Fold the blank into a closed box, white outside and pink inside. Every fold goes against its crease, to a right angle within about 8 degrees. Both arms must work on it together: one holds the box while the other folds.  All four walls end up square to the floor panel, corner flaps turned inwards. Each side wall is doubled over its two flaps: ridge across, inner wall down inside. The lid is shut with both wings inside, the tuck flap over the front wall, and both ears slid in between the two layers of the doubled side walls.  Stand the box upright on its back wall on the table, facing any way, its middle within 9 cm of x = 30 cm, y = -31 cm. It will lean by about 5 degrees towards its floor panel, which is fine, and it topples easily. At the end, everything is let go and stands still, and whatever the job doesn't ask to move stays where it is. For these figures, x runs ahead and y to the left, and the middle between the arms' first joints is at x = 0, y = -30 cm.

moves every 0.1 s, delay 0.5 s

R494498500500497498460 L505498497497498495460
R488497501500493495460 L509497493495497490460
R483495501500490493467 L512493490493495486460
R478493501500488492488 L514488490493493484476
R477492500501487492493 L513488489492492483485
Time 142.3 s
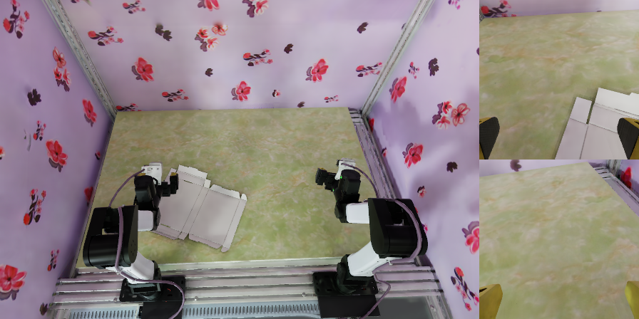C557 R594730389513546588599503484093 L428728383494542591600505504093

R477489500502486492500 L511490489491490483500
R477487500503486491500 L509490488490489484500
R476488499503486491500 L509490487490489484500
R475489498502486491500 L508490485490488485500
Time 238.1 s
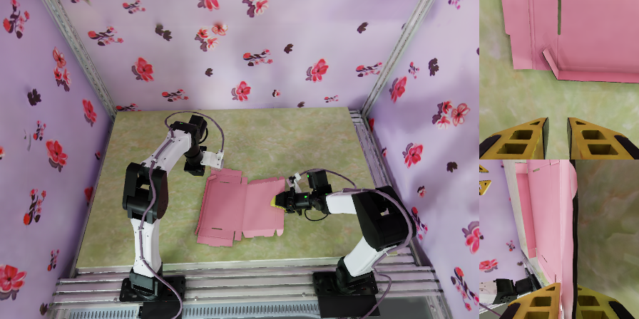C557 R531734355412547509547588494002 L467728384512599503490504401016

L500502500
L500502501
L499502501
L500502501
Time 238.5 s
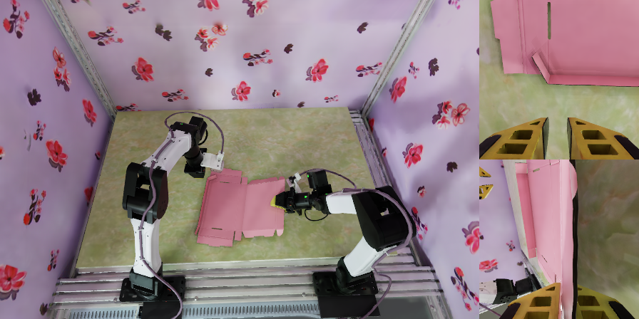C557 R531734355412547509547588494002 L468728382513599500490502400016

L500502501
L500502501
L499502501
L500502501
L500502501
L500502501
L499502501
L500502501
L500502500
L506506504500493502510
L512510509499485503510
L517514513500478504506
L521512517501474505500
L520509520504472505500
L520506524505471505500
L513510521505478504500
L507512518505485503500
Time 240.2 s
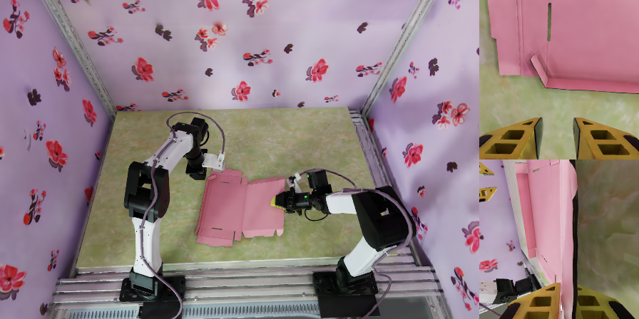C557 R531734355412547509547588494002 L470731382512599497499498400025

L501513513505491502500
L500508512506494502500
L500510510505497501500
L500511508504498502500
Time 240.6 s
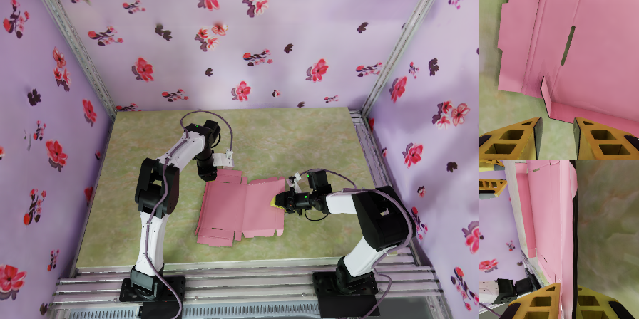C557 R531734355412547509547588494002 L476736385508600498522497403026

L500512507503498502500
L499514507503498502500
L499515506503498502500
L499514505503499502500
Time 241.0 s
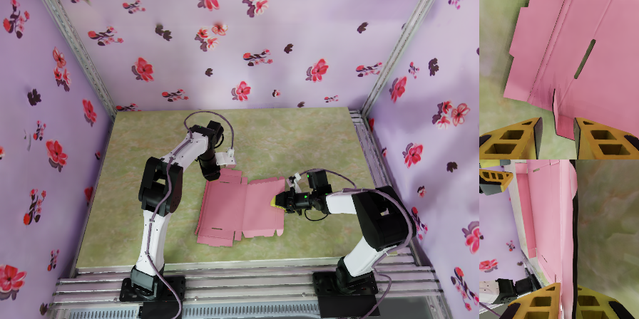C557 R531734355412547509547588494002 L477738386507600500528498404026

L500510506503499502500
L500507507503499501500
L500505506503499501500
L500505506503499502500
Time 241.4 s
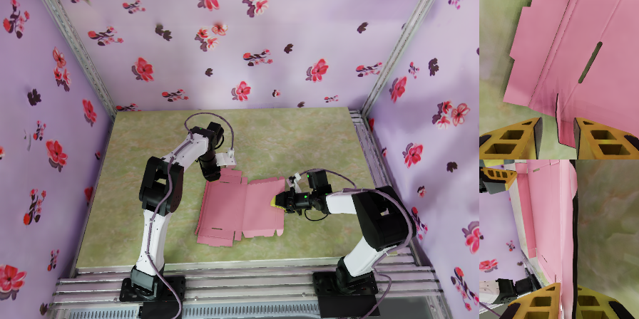C557 R531734355412547509547588494002 L477741387507600500529498404026

L500505505503499502500
L499505505503499502500
L499504504
L500503503
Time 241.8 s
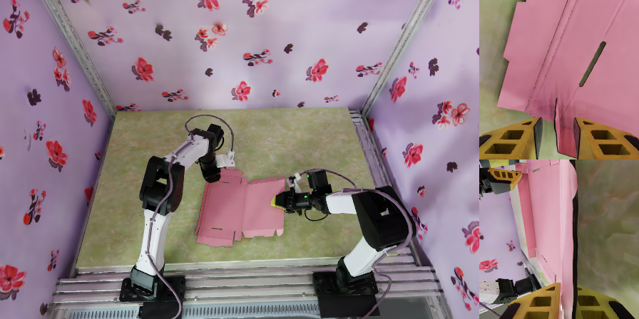C557 R531734355412547509547588494002 L477742387507600501529498404026

L501502502
hold
hold
hold
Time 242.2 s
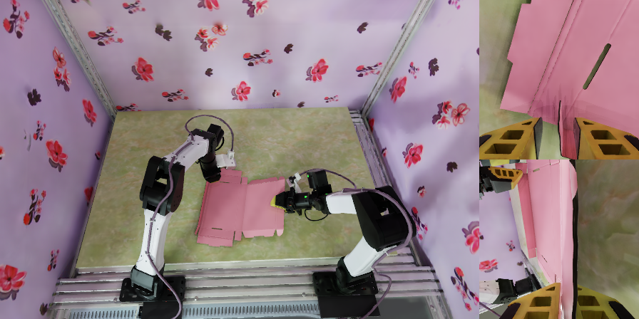C557 R531734355412547509547588494002 L476743388507600502529500404026

hold
hold
L500499498500507500482
L500499497500514500482
